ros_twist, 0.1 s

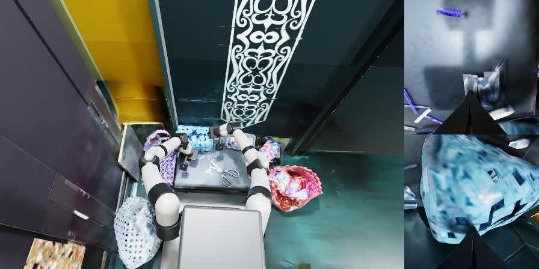R 576 28 113, 26 58 -77, -41 79 45, 0. L 442 138 15, 0 0 -100, 22 98 0, 0. Camera -149 21 1340, 51 3 -86, 6 -100 0

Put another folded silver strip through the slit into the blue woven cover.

right_twist: {linear: {x: 0.000, y: 0.000, z: 0.000}, angular: {x: 0.00, y: 0.00, z: 0.00}}
right_gripper: {position: 0.000}
left_twist: {linear: {x: 0.001, y: -0.025, z: 0.004}, angular: {x: 0.00, y: 0.00, z: 0.00}}
left_gripper: {position: 0.000}
